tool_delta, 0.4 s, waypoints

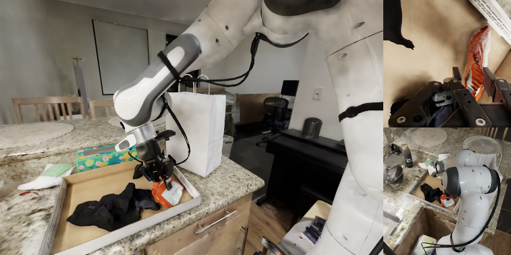R -79 355 443, 40 90 -19, 82 -44 -36, 33. Camera 401, 1 30 95, 100 -4 0

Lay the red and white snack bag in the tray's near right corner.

R502498512503499500499
